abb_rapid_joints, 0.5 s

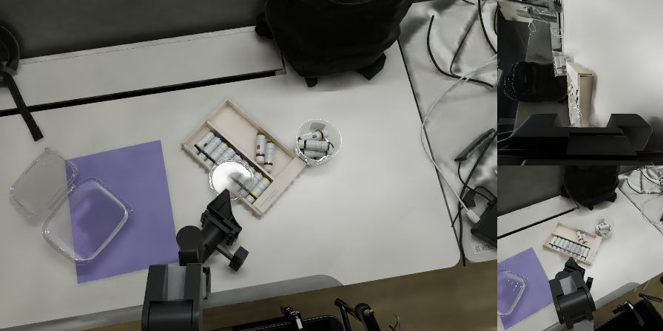R joints -8 141 49 69 38 104, 483 -140 27, 64 -71 -31, -21 22 -95, 29. Camera 251 -164 1089, 27 -5 -96, -18 -98 0
MoveAbsJ [-8.2,140.5,48.9,69.2,37.5,103.6], vmax, fine, tool0;
g_MoveTo 28.9;

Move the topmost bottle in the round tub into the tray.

MoveAbsJ [-7.9,140.1,48.0,70.4,37.9,103.8], vmax, fine, tool0;
g_MoveTo 29.8;
